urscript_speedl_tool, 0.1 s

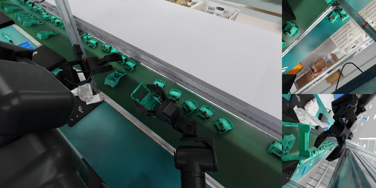R -1 497 397, -71 10 70, 63 -36 69, 79. L -110 477 584, 74 33 59, 57 -77 -28, 108. Camera 764, 0 78 62, 100 0 0

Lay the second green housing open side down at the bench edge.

speedl(in_tool([0.023, -0.081, 0.261, -0.05, 0.08, 0.85]), a=5) # right
rq_move(167) # right
speedl(in_tool([0.000, 0.000, 0.000, 0.00, 0.00, 0.00]), a=5) # left
rq_move(0) # left
